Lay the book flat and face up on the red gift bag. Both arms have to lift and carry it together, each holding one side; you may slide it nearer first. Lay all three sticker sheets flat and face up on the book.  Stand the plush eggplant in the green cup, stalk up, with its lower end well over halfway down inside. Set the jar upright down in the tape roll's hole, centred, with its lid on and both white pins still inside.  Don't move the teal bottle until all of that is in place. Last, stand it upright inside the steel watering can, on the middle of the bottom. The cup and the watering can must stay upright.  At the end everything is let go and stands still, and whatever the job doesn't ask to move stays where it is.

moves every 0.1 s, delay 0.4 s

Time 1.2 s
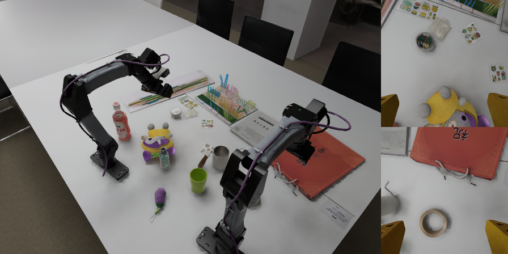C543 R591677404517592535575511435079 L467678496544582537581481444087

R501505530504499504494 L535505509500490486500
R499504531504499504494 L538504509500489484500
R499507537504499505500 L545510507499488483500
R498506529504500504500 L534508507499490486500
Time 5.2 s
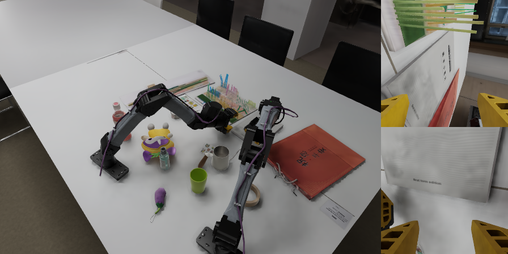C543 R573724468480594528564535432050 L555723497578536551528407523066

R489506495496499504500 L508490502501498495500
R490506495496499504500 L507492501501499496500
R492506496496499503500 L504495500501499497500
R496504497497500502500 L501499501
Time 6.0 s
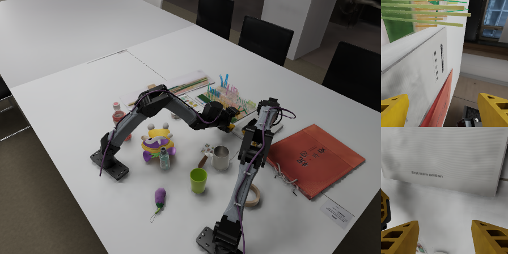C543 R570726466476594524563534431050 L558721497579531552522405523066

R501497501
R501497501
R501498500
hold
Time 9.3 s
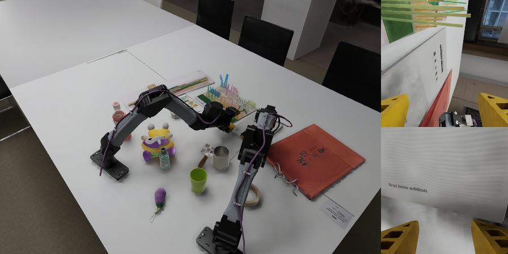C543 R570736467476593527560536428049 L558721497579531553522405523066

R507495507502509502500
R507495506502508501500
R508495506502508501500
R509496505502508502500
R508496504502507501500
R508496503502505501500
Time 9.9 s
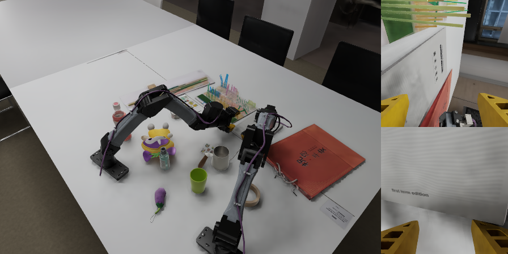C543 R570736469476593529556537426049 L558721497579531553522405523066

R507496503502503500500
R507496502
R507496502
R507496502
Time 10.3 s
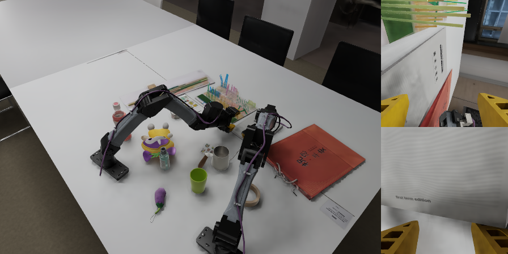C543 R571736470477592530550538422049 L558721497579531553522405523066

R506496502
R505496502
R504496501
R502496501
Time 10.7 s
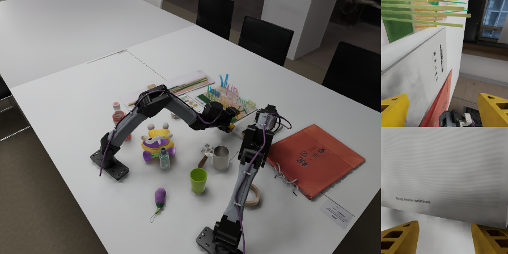C543 R571736470477592531549539422049 L558721497579531553522405523066

R501497501
R500497501
R500497501
R500497501
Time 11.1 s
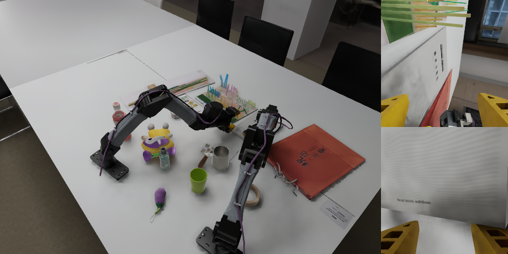C543 R572736470477592532548539422049 L558721497579531553522405523066

R500497501
R500497501
R500497501
R500497501
R500497501
R502496503500504500500
R504496505501508500500
R506495506501509500500
R506494507502508500500
R508492507502508499500
R510491508503508498500
R512489510503511497500
R514487512503514496500
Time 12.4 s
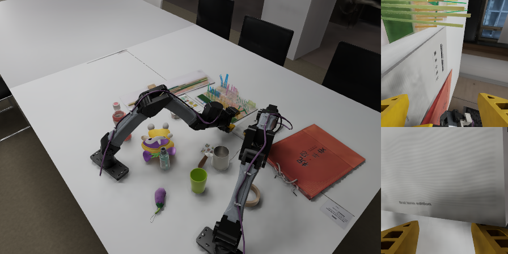C543 R573736471478592533543540419049 L558721497579531553522405523066

R514484514502520496500
R515481516502524495500
R514479517502527495500
R513478517502528496500
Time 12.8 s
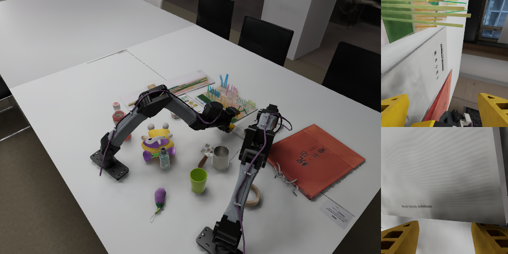C543 R573735472479592534536540416049 L558721497579531553522405523066

R512473518504529496500
R509469519506529495500
R508463520510528495500
R509455523514528494500
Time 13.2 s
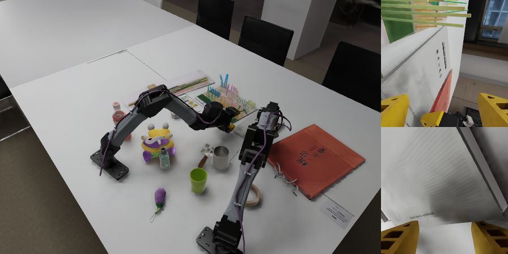C543 R577734474486592536520538410049 L558721497579531553522405523066

R508456522517525493500
R507464519518523493500
R504477514517517493500
R503484514518512491500
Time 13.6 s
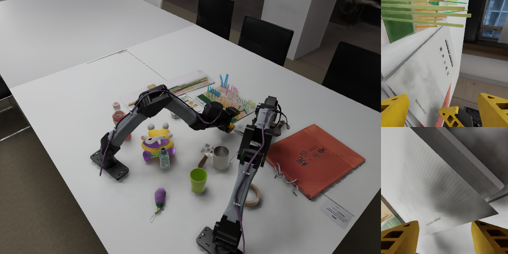C543 R580726479500591541493541409049 L558721497579531553522405523066

R501488513519506489500
R499489514521501487500
R496489515522495485500
R495489515522491483500
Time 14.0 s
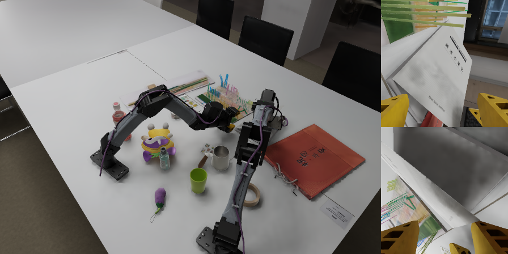C543 R582715483513583554478555420049 L558721497579531553522405523066

R494493514522488481492
R492496512522485480492
R492500510522484480488
R493500509521483481492
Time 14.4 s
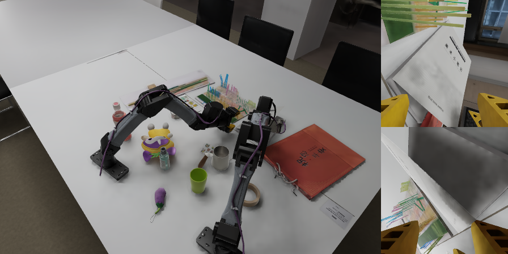C543 R582716483521573565481568429049 L558721497579531553522405523066

R493494510518486484495
R497495509517488486490
R500501505514490487490
R500511501511490488494
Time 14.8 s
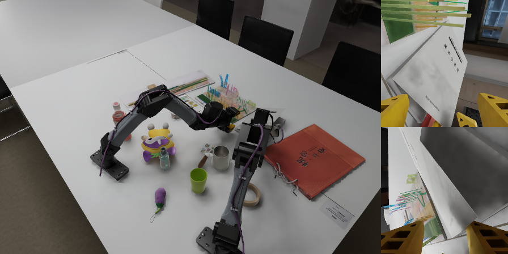C543 R580721483521560577499579439037 L558721497579531553522405523066

R498518499507492491500
R498523499506492491490
R499528498505492492490
R499530497504493492494
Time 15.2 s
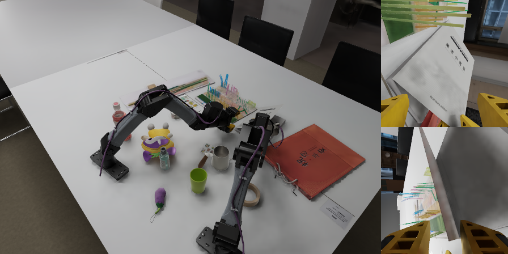C543 R580718485519544588513588454026 L558721497579531553522405523066

R501527497503495493493
R500522498503495494493
R498519499502496495487
R497521498501497496491
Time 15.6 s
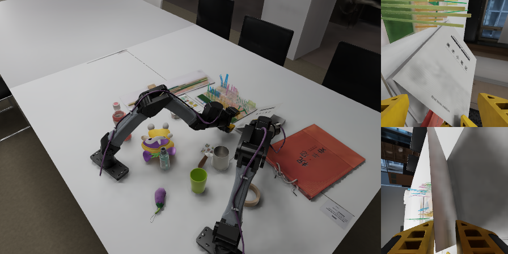C543 R581717486516535592522590462016 L558721497579531553522405523066

R495520498500498498500
R494517499
R495516499
R495516499
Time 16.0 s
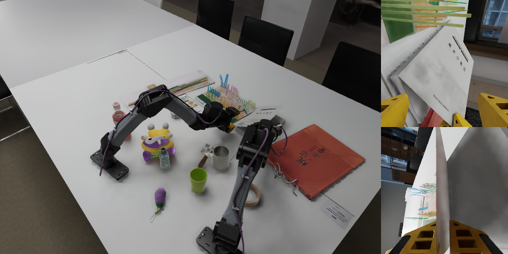C543 R583718485515531594527590466003 L558721497579531553522405523066

R495515499
R495513500
R495510499
R497509499
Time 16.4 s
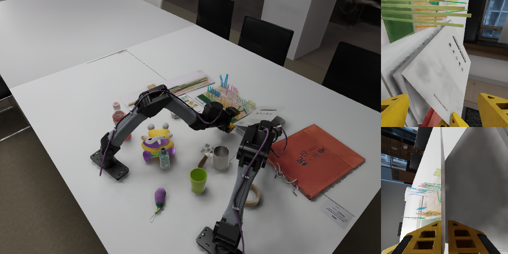C543 R583719485515531594528590466001 L558721497579531553522405523066

R498508498
R498508498
R498507499
R498507499
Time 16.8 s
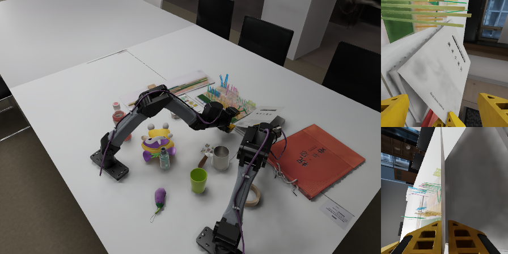C543 R583721485515528595530590468001 L558721497579531553522405523066

R499507498
R499507498
R499507498
R499506499
R499506499
R499506499
R499506499
R499506499
R499505499
R499505499
R499505499
R499505499
R500505499
R500505499
R499504499
R500504499
R500503499
R500503499
R500503499
R499503499
R500503499
R500503499
R500503499
R499503499
R503496501498500507500 L501501500
R506490502496500512500
R506487503496500515500
R505485503495500516500 L501502500
R504485501495501517500 L501503500
R503484501495501517499 L501503500
R502484500495502516500 L501504499
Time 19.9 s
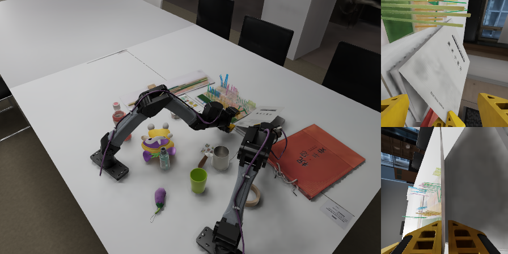C543 R584721486513530595527591468001 L558721497579531553522405523066

R502485500495502516499 L500505499
R501486499496502513500 L500505499
R502488498497503518499 L500504499
R503489498499504522499 L501503499
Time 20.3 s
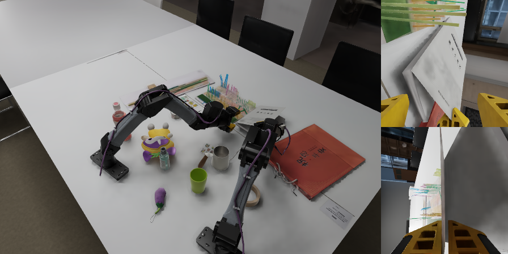C543 R586718487510533594518592465001 L558720497579530553521405523066

R502490498499504520499
R500491498499503515499
R499492498499502511499
R499492498499502509499 L501498499
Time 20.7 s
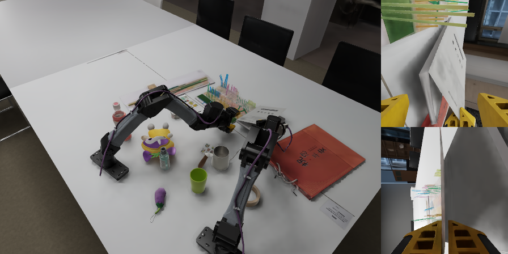C543 R587716488507536593509593464002 L558722497579531553522405523066

R499492498499501508499 L501498499
R499492498499501507499 L501498499
R499492498499501506499 L501498500
R498493498499500504499
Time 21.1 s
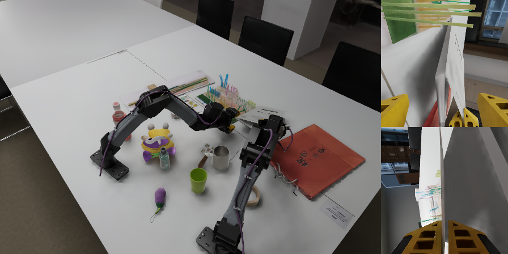C543 R587716488506536593500593464002 L558722497579532553522405523066

R498494499
R499495500
R499496501
R500497501
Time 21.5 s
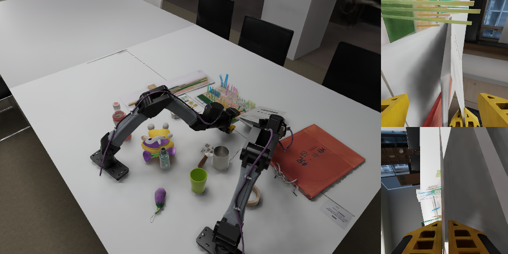C543 R587715487505537593495593463002 L558722497579531553522405523066

R500497501
R500497501
R500497501
R500498501
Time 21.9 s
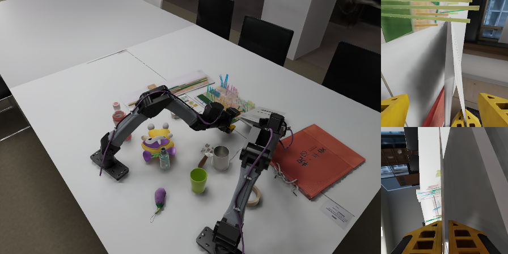C543 R587715487504538592493592462002 L558722497579531553522405523066

R500497501
R500497501
R500498501
R501497501
R501498501
R502491502498500502499 L495489503498505502500
R503484503495500505499 L491478506495511504500
R503479504492500507499 L493476506491513507500
R503477503492501509499 L495470508489512509500
R502478501492501510499 L503465507488511508500
R501478500492501510499 L507469501488511508500
R501481500493501509499 L508478498488510508500
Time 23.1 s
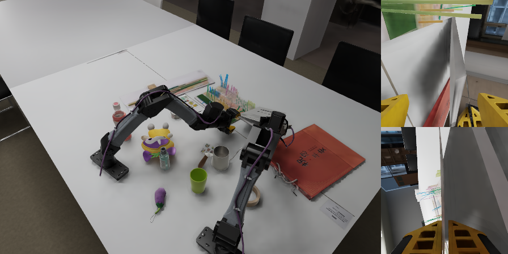C543 R588713488503542591491591459002 L558724497580535548526407525066

R501484500494501508499 L507490499488509509500
R501490501497501506499 L505507500490506509500
R502495501499501504499 L502525500492504510500
R502498502 L498535499493503510500
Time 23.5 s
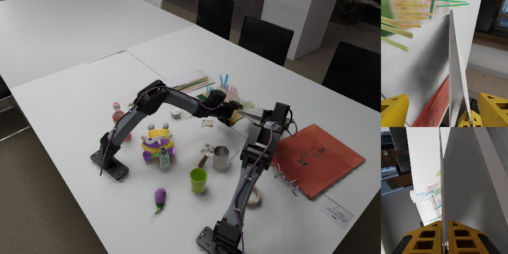C543 R588708489500549587485586451002 L560717501582543539532410531066

R502499503 L497527499494502508500
R502499503 L499512501496501505500
R503499503 L501498502498501502500
R502499503 L502494502
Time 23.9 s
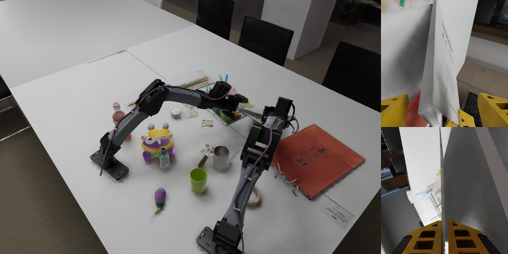C543 R588704488496554584480582446002 L566710502583545532535412533066

R502499503 L501497502498501501500
R502499503 L499504501498501502500
R502499503 L497509500497501503500
R502499503 L496511499497501504500
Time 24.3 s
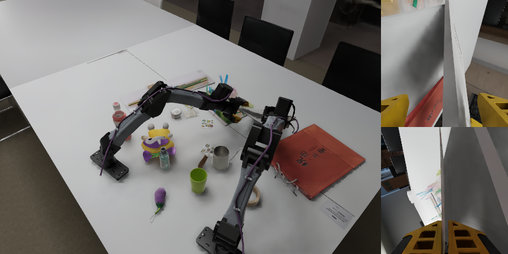C543 R588703488496554584479581446002 L567713502582548531537414535066

R502499503 L496510499497501504500
R502500503 L496508499497501503500
R502499503 L496507500498501503500
R502500503 L497506500498501503500
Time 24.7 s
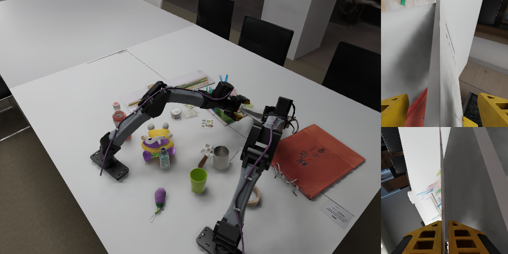C543 R588703488496554584477581446002 L568711502583546531536413534066

R502500502 L497505500
R502501502 L498503501
R502501501 L498501502
R502501501 L499500502
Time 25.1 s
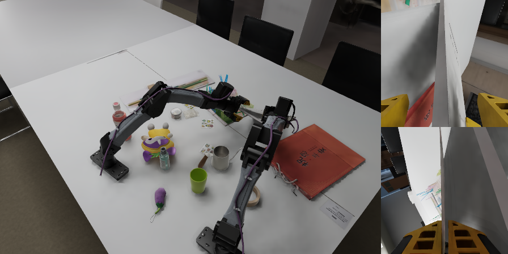C543 R588703488496554584477581446002 L568712502582548530537414535066

hold
hold
hold
hold
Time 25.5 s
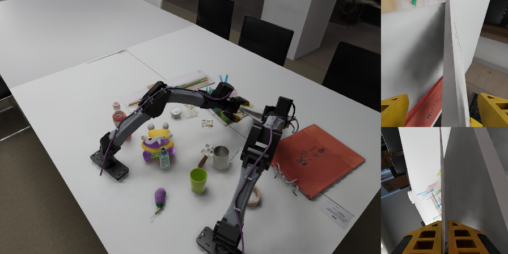C543 R588703488496554584477581446002 L567713502581550529539416536066

hold
hold
hold
L503497501500501500474
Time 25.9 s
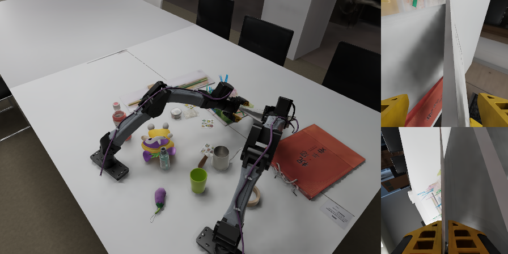C543 R588703488496554584478581447002 L567713502581550529539416536066

L505495502500503500474
L504496502500503500466
L501501501500502501479
L498505500500501502489
L499503500
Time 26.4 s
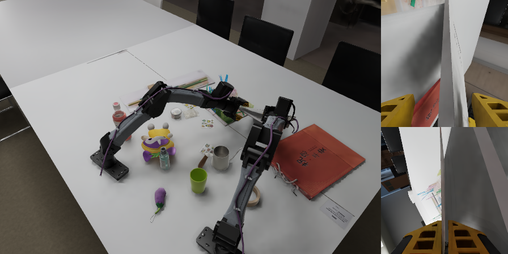C543 R588703489495554584478582447001 L567713502582550529539415536054

L499503500
L499503500
R501500499500500499514 L499503500
R500500499500500499509 L499503500
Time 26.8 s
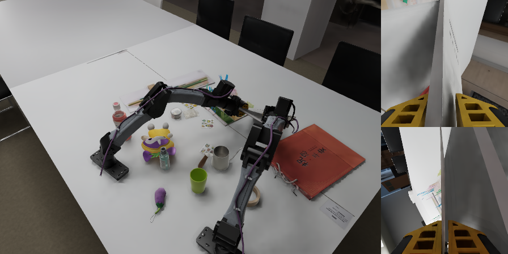C543 R588703489496554584477582447001 L569711503583549527539415536020

R501500499500500499506 L499502500
R501495500 L500497501
R502491501 L501494501
R502491501 L501494501
R501491502 L501494501
R502486495 L501494501
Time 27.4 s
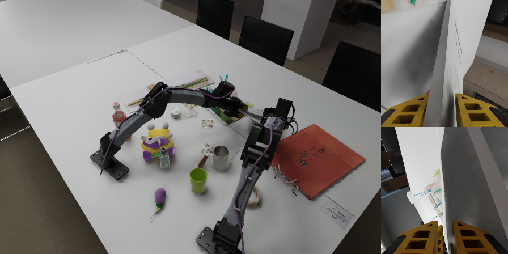C543 R588706488495555583477580445010 L568713502581552527541417537020

R503481489 L501494501
R503478481 L501494501
R501471475503500498500 L501494501
R496468477504507497526 L501495500500500498480
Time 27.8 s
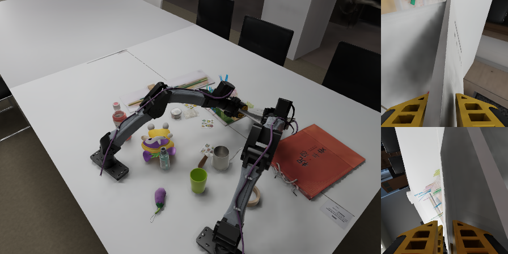C543 R588706488495555583477580445010 L568713502581552527541416536020

R491469483505514495526 L500496500500500498480
R489477487504521495540 L499498500499499499485
R487488489502525497529 L498501501498498500487
R487491494502518498517 L497500501497497500489
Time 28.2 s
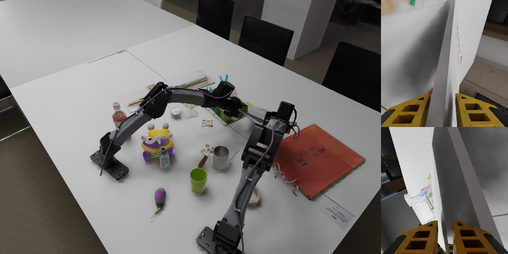C543 R589708483496558581475578443010 L568713503581552527541416536020

R487500493500518501500 L498500501497497500489
R488502494500517501500 L498500500497497500491
R494492494503518498500 L497503498497498502491
R498480498506514497500 L497502498498499502491
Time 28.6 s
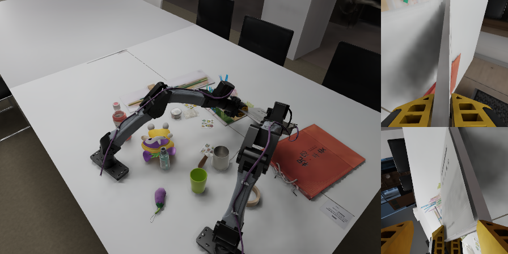C543 R590702478516555582471582451061 L569712502583550526541415533011

R501473498508514496500 L497502498
R500469499509515495500 L497502497
R497471498508516495500 L497502498
R495472498508515495500 L497503498
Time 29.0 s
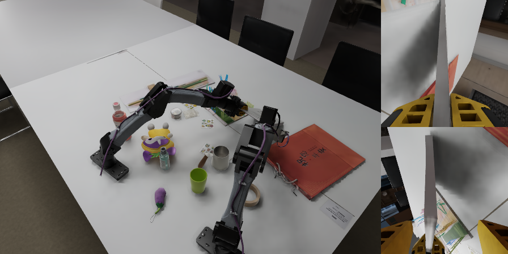C543 R585711474525562575463577449062 L569712503583549526539414534010

R498472499508512496500 L497503498
R501471500508508497500 L497503498
R502470501509506497500 L497503498
R500470502509504497500 L497503499
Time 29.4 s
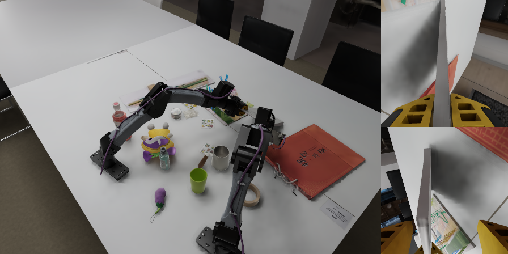C543 R585712473536561571459578453062 L569712503583549526539414534010

R499470502508503498500 L498503499
R498470503508503498500 L498503499
R498473503507502498500 L498503499
R497483504505501498500 L498503500
